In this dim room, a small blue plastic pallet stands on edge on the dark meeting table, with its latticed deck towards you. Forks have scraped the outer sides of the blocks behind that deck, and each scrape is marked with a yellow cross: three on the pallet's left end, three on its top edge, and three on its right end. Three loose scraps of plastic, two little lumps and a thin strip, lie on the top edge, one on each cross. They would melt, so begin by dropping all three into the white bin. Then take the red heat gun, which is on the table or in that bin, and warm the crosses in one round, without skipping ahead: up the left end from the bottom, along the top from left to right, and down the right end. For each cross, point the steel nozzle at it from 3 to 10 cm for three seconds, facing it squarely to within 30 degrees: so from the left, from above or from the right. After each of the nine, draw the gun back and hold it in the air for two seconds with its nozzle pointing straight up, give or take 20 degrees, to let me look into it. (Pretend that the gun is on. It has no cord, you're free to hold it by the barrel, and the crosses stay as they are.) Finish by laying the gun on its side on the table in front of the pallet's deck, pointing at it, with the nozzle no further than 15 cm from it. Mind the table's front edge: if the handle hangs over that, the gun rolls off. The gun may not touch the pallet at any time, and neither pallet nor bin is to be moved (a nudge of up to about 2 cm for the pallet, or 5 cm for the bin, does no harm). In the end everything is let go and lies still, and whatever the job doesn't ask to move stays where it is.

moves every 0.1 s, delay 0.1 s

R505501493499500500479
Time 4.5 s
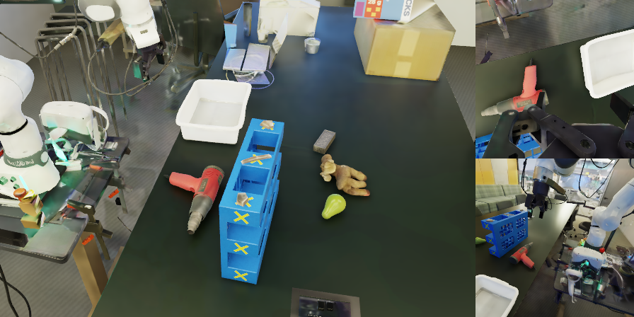C540 R434665549507596526537473589089e313577514

R509501485499500500479
R516502473498500500482
R524502461497500500492
R529502455496499500500
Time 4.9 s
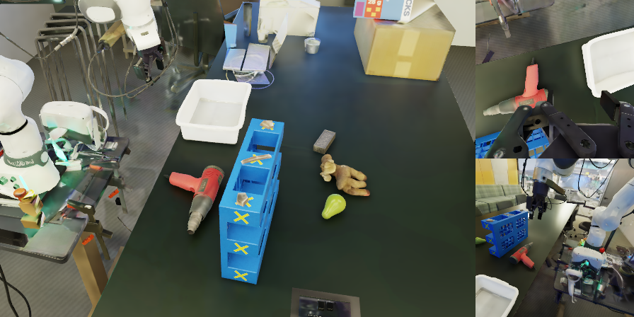C540 R436666546507596526538473588068e315576514

R532502454496499500500
R532502455496499500500
R532502455496498500500
R532501455496498500500
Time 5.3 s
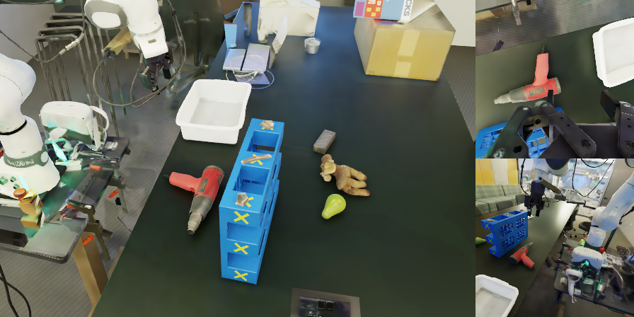C540 R443667533507597523539476589068e321575513

R532501455496498500500
R532501455496498500500
R531502455496498500500
R531502455495498500500
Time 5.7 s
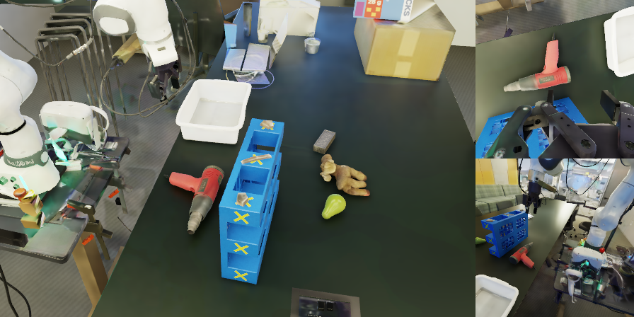C540 R450668521507598520539479590068e329574512

R531502454495498500500
R532501454495499500500
R532501454496499500500
R532501454496498500500
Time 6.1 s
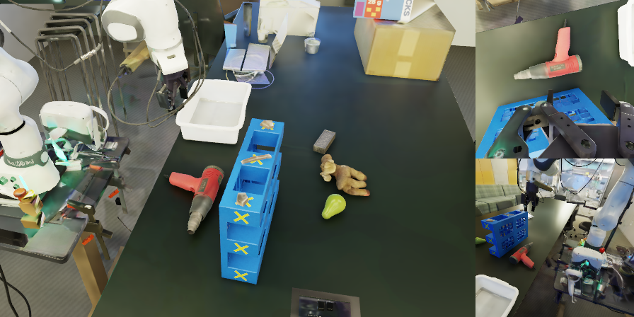C540 R458669509507598516539482590068e337574510

R532502453496498500500
R532502453496498500500
R531502453496498500500
R531502453495498500500
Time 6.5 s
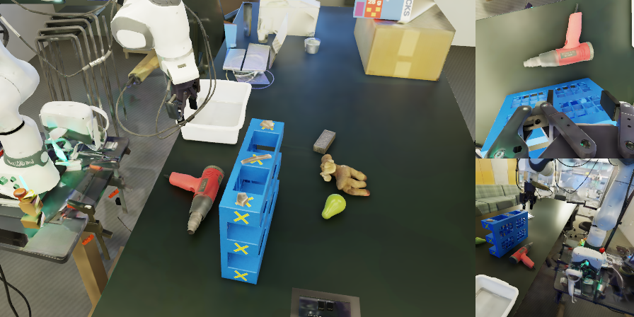C540 R465670496508599513539485591068e345574508

R531501453495498500500
R531501454495498501500
R531501454496498501500
R531501453496498501500
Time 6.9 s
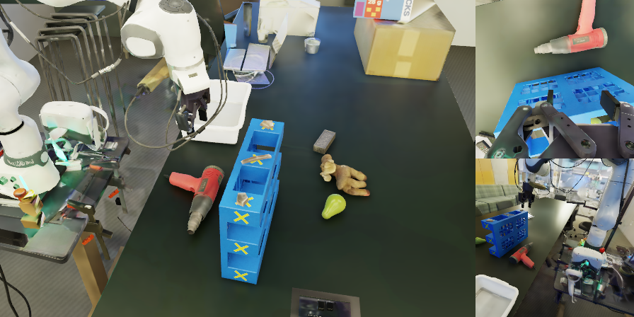C540 R473671484508599510539488591068e354576505

R530501453496498501500
R529501452496498502500
R528501453496498502500
R528501453496498502500
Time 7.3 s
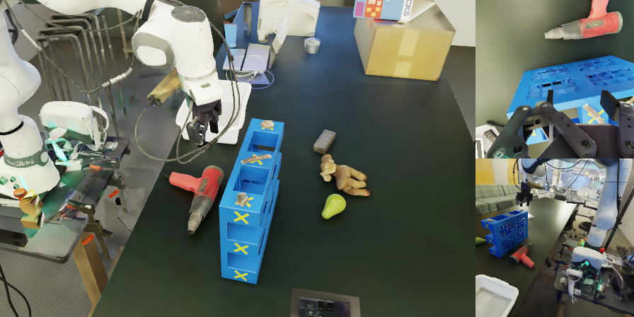C540 R481672471509599506539491592068e363579501

R528501453496498502500
R528501453496498502500
R529500453496498502500
R527500455496498502500
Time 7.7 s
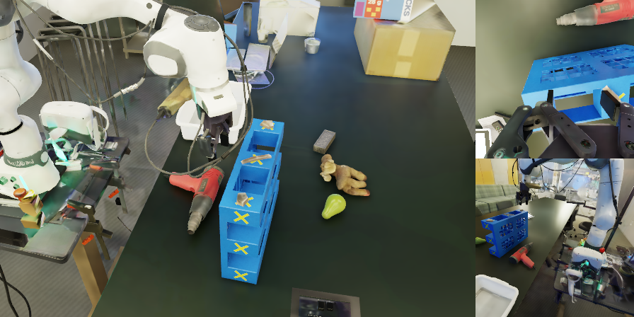C540 R488673459508600503539494592068e371584497

R525500459496498502500
R521500465496498502500
R515499475497498502500
R512498479498498501500
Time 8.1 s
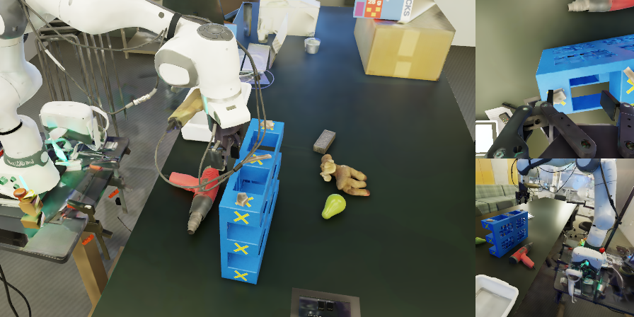C540 R494674449508600501539496592068e379589493

R510497481
R509496481
R507496482498499502500
R507497484
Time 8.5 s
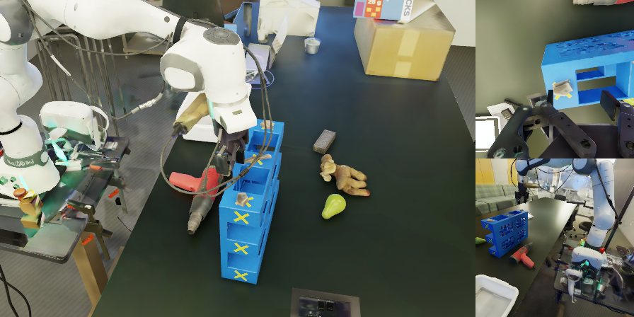C540 R497675445508600500539497592068e382591492

R506497485
R506497485
R505497485
R504497487
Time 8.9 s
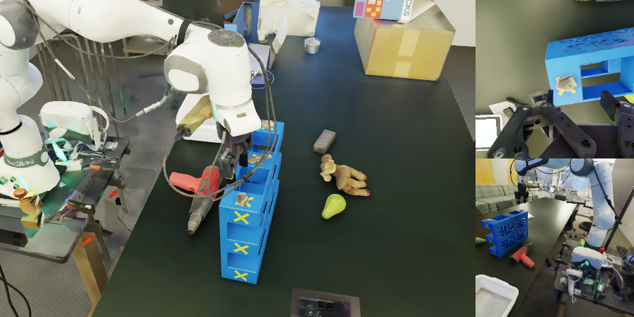C540 R499675442508600499540498592068e384593490

R502497490
R501497492
R500496494
R499496494
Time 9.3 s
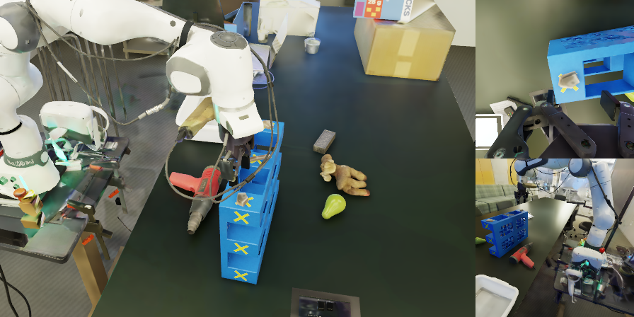C540 R500675441508600499540498592068e385595490

R499496494
R499497495
R499498496
R500500498
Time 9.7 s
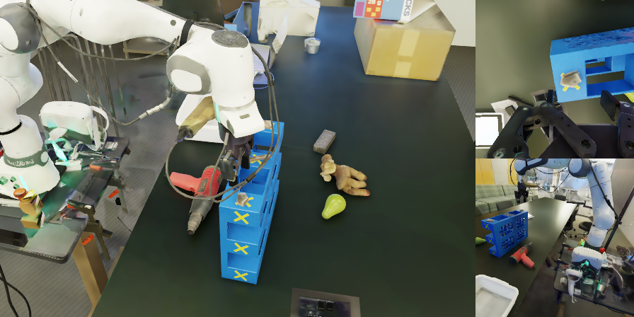C540 R500674440507600499539499592068e386595489

hold
hold
hold
hold
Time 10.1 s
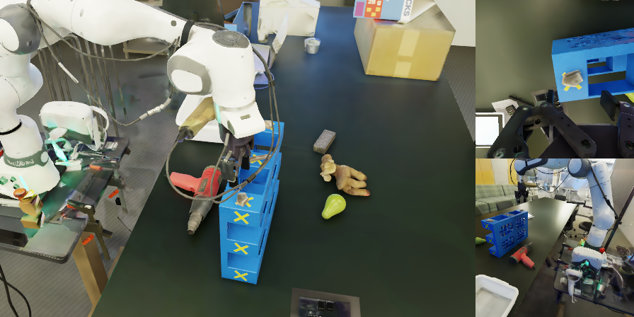C540 R500674439506600498538499592068e386596489

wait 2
R501512501501500501491
R502524502501501503491
R503533502502502504494
R504536502502502504500
R506532502502503503500
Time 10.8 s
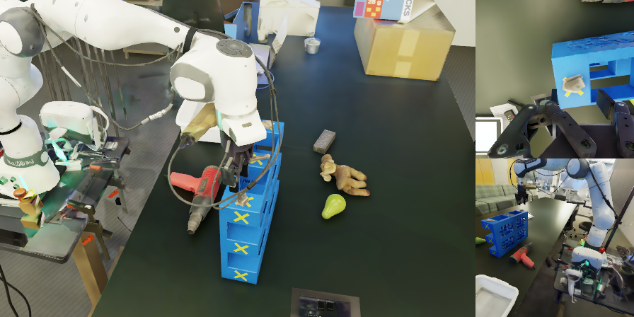C540 R500680439503600499538499592059e388597488

R506520502501503502500
R506514502
R505510503
R504510503500503499500
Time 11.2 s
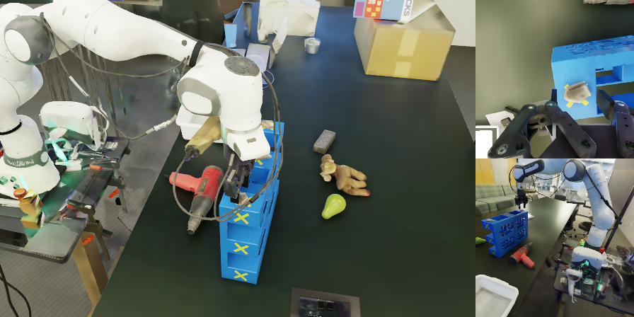C540 R500688439500600500538500592059e391601487

R504510503500503499500
R504511503500503499500
R505511503500503499500
R505512502500503498500
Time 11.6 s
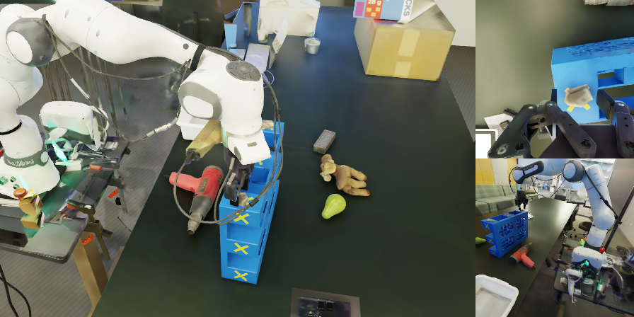C540 R500690439499600501538500592059e392602487

R506510502500503498500
R506507502500503498500
R506504502500503498500
R506502502500503497500
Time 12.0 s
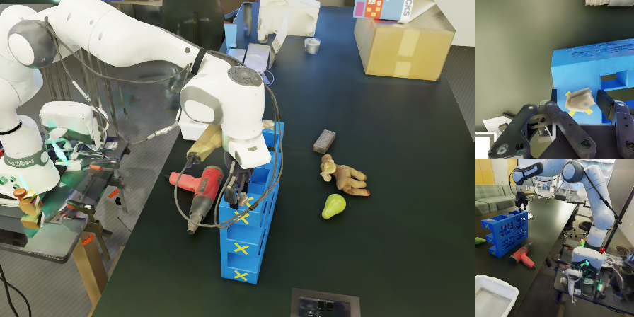C540 R499693439498600501538500592059e393603487

R506501502500503497500
R506501502500503497500
R505501503500503498500
R503502504500502498460
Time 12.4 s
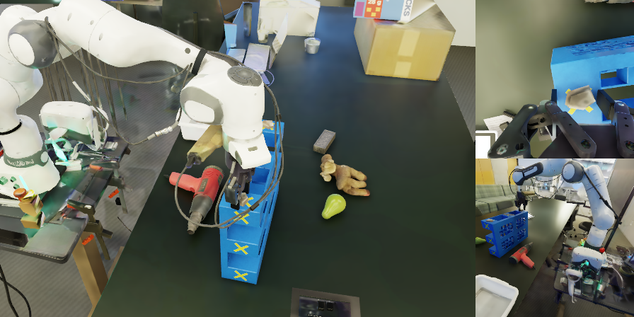C540 R500692439499600500539500592059e393603487

R501502503500501499460
R499502503500501500460
R498501502501500500460
R497502501500500500460
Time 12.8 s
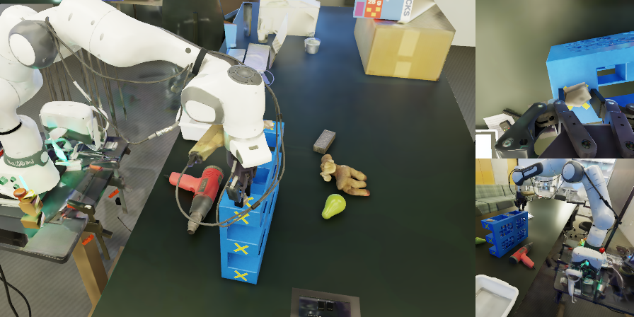C540 R502692440501600500541500591041e393603487

R497502501500500500460
R497502501500500500460
R497502501
R497502501
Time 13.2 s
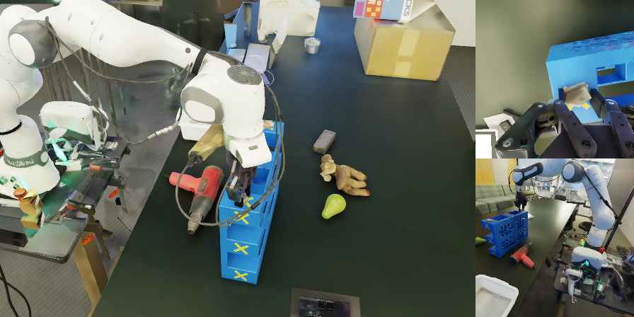C540 R502692440501600500541500591041e393603487

R497502501
R497502501
R497502501
R497502501
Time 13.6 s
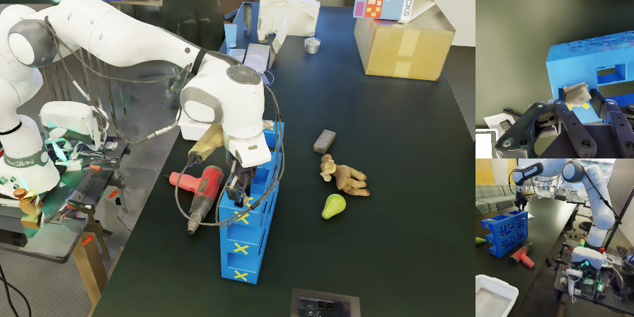C540 R502692440501600500541500591041e392602487

R497502501
R497502501
R497502501
R497502501
R497502501
R497502501
R498489506
R498477511
R496474525500499500490
R493474538500498500490
R488477546
R486482550500497501490
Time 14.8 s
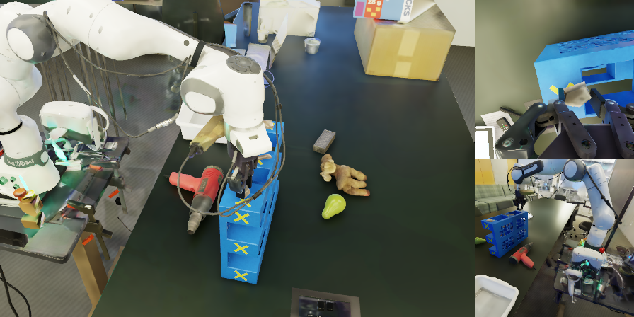C540 R503689446502600500540499592041e391600490

R485487550500497501490
R486490547499497501490
R486492546499497500490
R487492545498497500490
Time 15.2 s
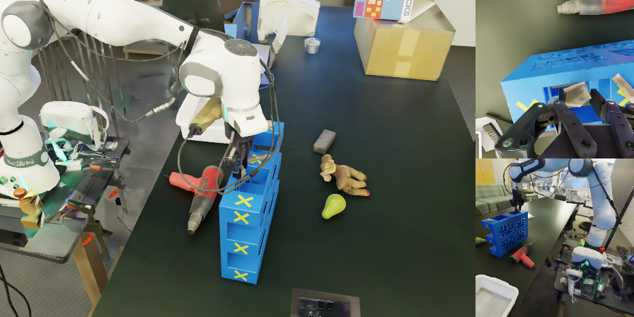C540 R500687462501600502538498593041e387594495

R487492544498496500490
R487491543498496500490
R487491543497496500490
R488491541497497500490
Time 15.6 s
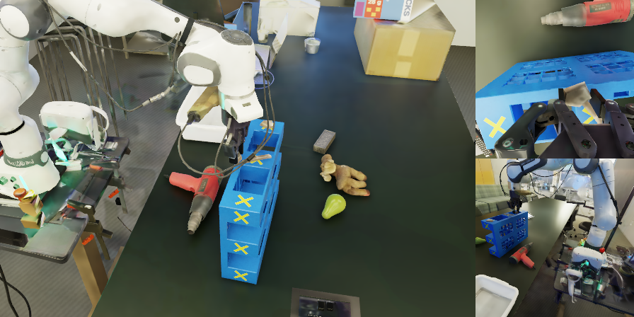C540 R498687477501600503535497594041e383591500

R489491541497497500490
R490492542497497499490
R490492541496496499490
R490492541496496499490
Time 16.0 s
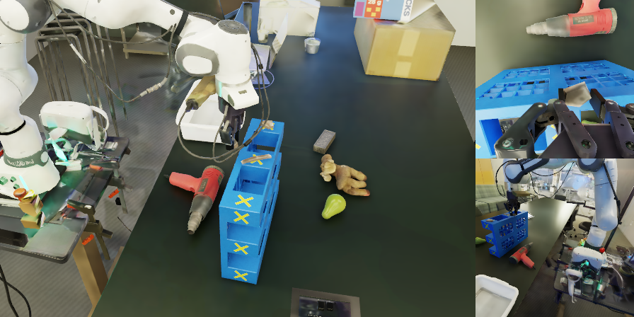C540 R495688492500600504532497595041e380588504

R490492541496496499490
R491491540497497499490
R492494540497497499490
R493497539497496499490
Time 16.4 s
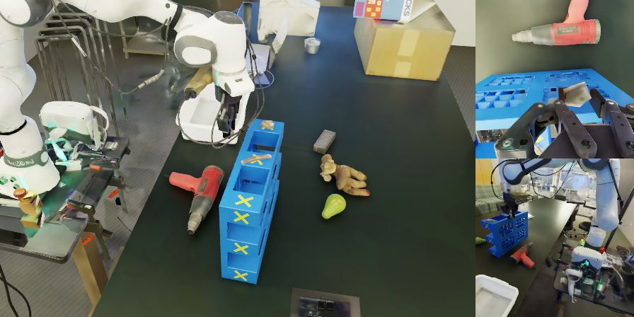C540 R492688506500600503529497596041e377586507

R494500538497496499490
R494504538497496499490
R495507538497497499490
R495508537497497499490
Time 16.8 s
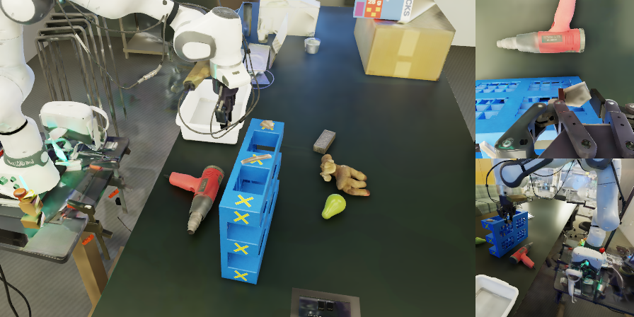C540 R490691520499600503526497596041e376585510

R496509537497496499490
R497510538497496498490
R499512537497496498490
R500513538497496499490
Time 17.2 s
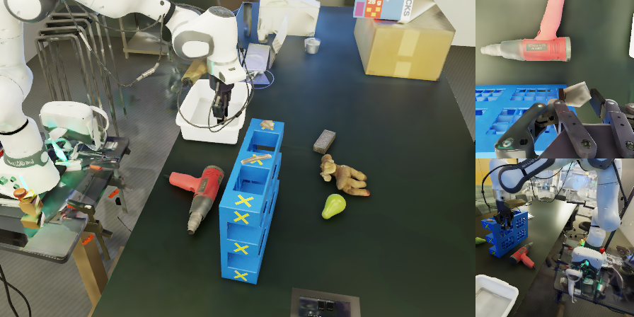C540 R486695533499600503524497597041e376586513

R501515539497497499490
R503515538497497499490
R503515539497497498490
R503515539497496498490
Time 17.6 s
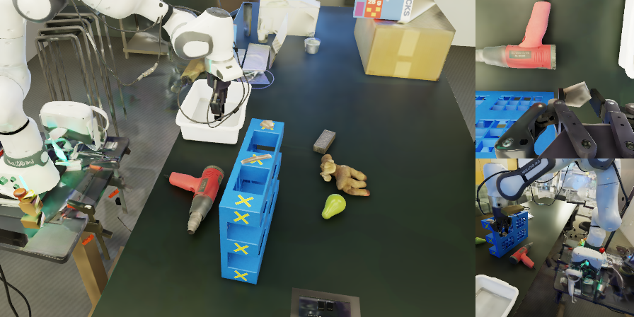C540 R484701546499600503521498598041e378587517

R503514539498496499490
R504514540498496499490
R505514541498496499490
R507514541498496498490
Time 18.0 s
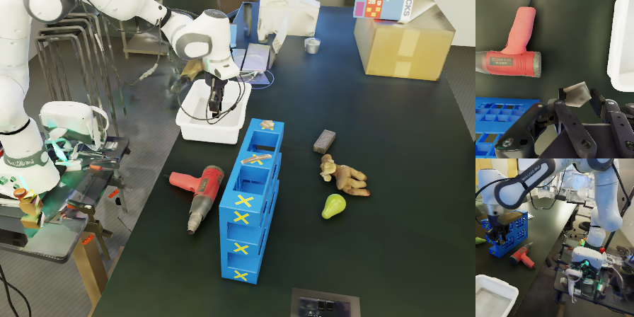C540 R481707559499600502518498598041e380589520

R508514542498497498490
R509514543498497498490
R510513543498497498490
R511514544498496498490
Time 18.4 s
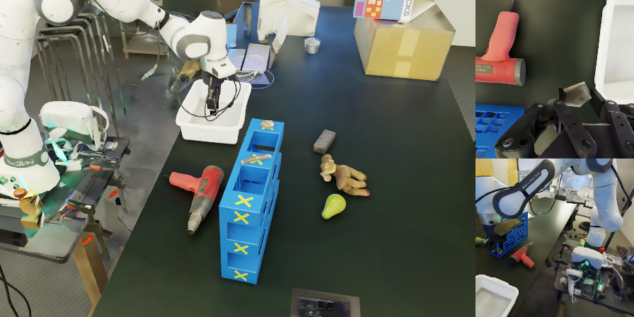C540 R478713572499600502515498599041e383592525

R512514545498496499490
R512514545499497499490
R512515545499497499490
R512515546499497498490
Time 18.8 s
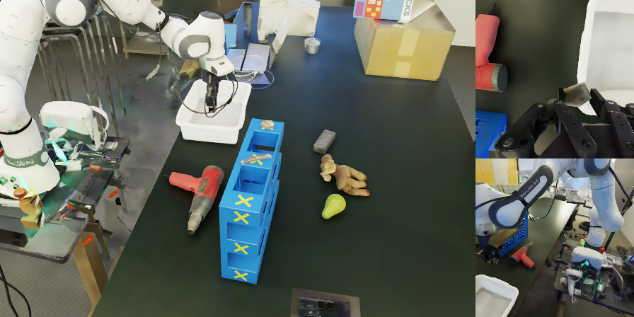C540 R476718585498600502512498599041e386596530

R512515545498497498490
R512516546498496498490
R512516547499496498490
R512516547499497498490
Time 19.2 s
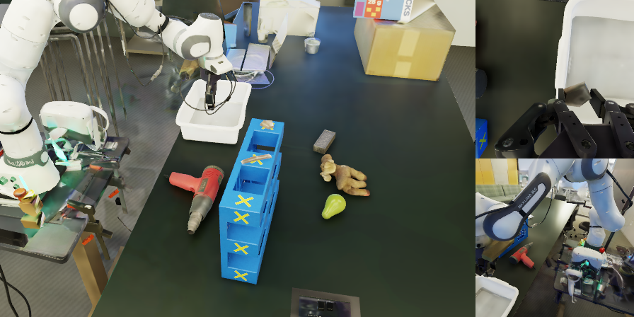C540 R474724598498600502509498600041e389601536

R512516547499497498490
R512516547499497498490
R512516547499497498490
R512521544498497499490
